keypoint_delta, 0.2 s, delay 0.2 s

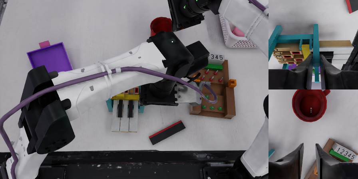R 141 527 449, -20 83 51, 93 1 36, 22. L 34 581 215, -2 100 -1, -4 -1 -100, 12. Camera 699, 1 92 40, 100 -1 0

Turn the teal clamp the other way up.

R500500500495500499504500503 L499519498500499510499500486
